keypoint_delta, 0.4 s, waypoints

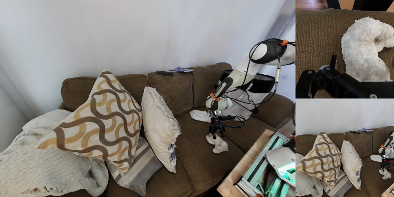R 611 706 523, 11 72 -69, -95 -13 -29, 89. Camera 791, 3 56 83, 100 -6 0

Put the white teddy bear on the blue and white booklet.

R503526478502504507503506505
